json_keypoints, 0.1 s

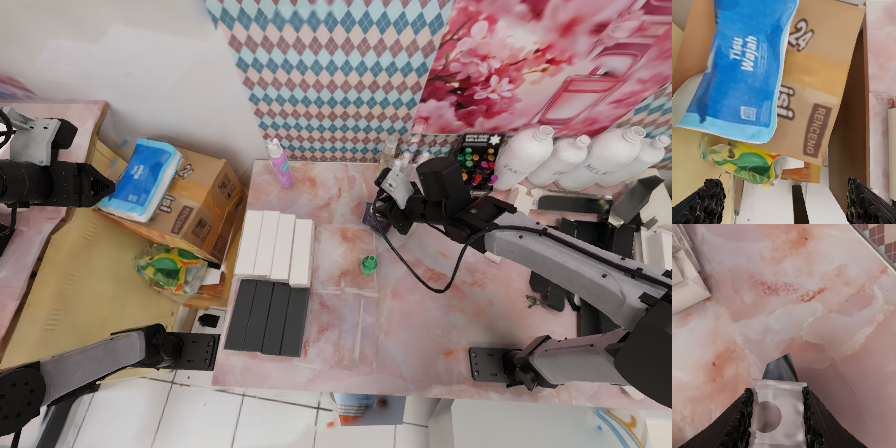R 336 -84 122, 36 63 -68, 86 -51 -1, 24. L 274 441 301, 46 0 -89, -1 -100 0, 59. Camera 50 -2 712, 37 3 -93, 4 -100 -2
{"right": {"points": [292.7, -160.2, 203.8, 317.3, -73.1, 122.0, 355.4, -95.7, 121.4]}, "left": {"points": [218.9, 441.8, 407.3, 273.1, 401.8, 300.5, 274.2, 480.9, 300.7]}}

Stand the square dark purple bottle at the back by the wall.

{"right": {"points": [290.9, -159.1, 228.9, 328.5, -75.0, 151.3, 345.8, -85.0, 151.4]}, "left": {"points": [218.9, 441.7, 407.4, 273.1, 401.0, 300.5, 274.2, 481.4, 300.7]}}
